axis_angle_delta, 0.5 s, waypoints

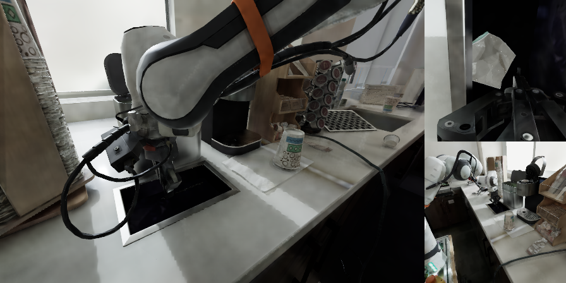R 597 379 14, -1 -5 -100, 100 0 -1, 2. Camera 265 487 313, 74 -53 -42, -57 -82 3

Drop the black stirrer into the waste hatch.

position: 0.4 -0.1 -0.4; rotation: -0.49 -0.80 -0.35 0.6; gripper: 0.0
